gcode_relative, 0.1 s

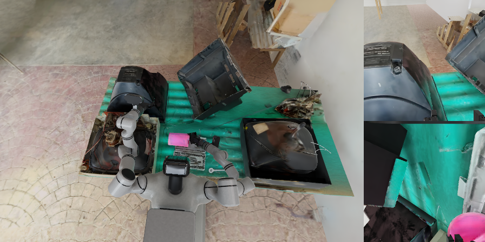R 426 -49 114, 60 62 -51, -70 9 -71, 6. L 521 229 366, 80 -13 -59, -15 -99 2, 62. Camera -146 -35 1379, 48 3 -88, 8 -100 1

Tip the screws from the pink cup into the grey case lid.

T1 G91 G1 X-0.1 Y-2.4 Z-1.1 A1.7 B-0.1 C0.2 S0.0
